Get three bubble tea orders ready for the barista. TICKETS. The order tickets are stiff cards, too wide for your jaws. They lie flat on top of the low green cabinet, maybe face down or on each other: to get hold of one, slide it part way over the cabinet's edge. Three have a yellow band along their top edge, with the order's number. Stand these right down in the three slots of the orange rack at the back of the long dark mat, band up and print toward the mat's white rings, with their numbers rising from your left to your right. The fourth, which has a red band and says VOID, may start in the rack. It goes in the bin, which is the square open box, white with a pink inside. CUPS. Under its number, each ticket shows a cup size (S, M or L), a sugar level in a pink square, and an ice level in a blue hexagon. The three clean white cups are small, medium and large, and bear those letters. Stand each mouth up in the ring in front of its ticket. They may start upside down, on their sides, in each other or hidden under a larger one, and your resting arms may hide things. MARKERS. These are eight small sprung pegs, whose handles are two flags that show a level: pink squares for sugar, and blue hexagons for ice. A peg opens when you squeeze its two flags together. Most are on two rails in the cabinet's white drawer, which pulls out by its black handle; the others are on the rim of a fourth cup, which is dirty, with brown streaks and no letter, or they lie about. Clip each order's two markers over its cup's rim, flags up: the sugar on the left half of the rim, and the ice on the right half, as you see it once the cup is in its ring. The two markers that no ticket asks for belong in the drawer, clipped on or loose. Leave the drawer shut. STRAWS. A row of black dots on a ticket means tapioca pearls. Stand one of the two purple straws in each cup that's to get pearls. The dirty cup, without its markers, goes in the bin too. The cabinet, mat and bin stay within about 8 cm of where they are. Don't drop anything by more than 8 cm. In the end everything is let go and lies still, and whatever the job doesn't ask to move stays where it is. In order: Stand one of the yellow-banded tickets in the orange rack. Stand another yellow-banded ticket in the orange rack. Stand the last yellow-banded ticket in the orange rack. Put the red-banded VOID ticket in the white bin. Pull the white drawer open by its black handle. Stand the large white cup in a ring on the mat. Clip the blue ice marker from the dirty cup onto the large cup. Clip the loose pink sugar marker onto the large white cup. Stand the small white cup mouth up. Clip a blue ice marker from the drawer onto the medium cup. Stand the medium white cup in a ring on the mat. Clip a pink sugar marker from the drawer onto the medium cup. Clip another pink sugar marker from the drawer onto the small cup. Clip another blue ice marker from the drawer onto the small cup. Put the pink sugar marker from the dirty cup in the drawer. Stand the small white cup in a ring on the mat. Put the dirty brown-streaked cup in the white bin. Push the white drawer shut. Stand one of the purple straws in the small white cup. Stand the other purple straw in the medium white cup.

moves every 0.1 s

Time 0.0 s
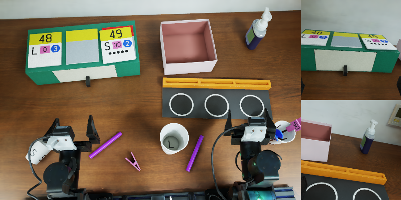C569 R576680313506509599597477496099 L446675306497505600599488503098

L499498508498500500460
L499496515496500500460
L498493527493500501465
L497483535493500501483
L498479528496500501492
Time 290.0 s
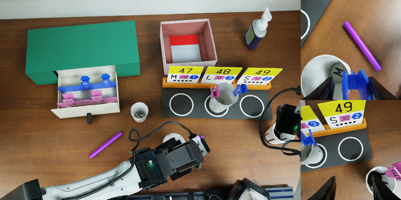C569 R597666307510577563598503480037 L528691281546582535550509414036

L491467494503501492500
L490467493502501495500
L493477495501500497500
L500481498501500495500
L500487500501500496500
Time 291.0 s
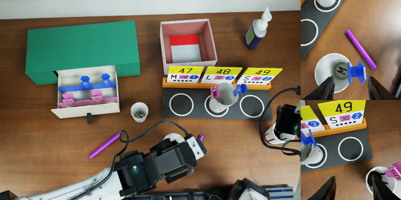C569 R597666307510577563598503480037 L526681279551578536550508414036

L501498500
hold
hold
hold
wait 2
L498501501499505501540
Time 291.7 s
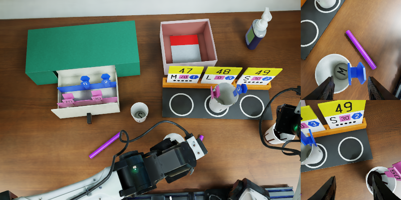C569 R597666307510577563598503480037 L526681279551578536550508414046

L497502504499510501540
L495503506499517502540
L494504507499522503523
L495505505498526503511
L497505503498529503500
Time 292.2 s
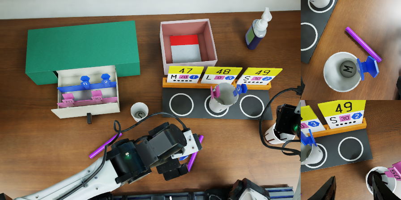C569 R597666307510577563598503480037 L522681283554580526533508406097

L499507503498530503500
L499510502497530503500
L498511503497530503500
L498510503498530502500
L499511504498531501500
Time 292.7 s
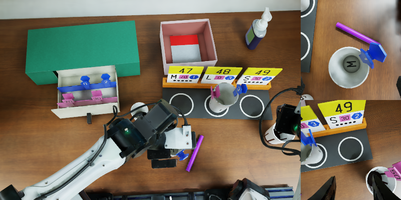C569 R597666307510577563598503480037 L519683286553584505502505400097

L499513504498531501500
L498516505498530500500
L498517505498529500500
L499513503498522499500
L501513502499517498500
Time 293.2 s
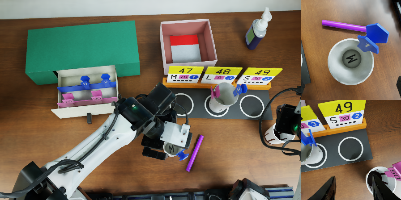C569 R597666307510577563598503480037 L517688289548587488471503404097

L501513501498513498500
L500514501497511499500
L499515501496509499500
L499514501496508499500
L499514501496508499500
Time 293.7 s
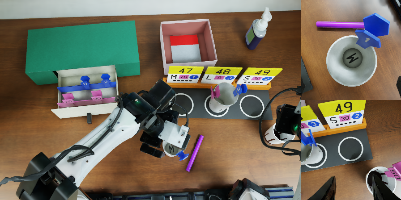C569 R597666307510577563598503480037 L517691290547587482460503409097

L499514500496508499500
L499511500496506499500
L500508499496503499500
L500506499496502499500
L500506499496501499500
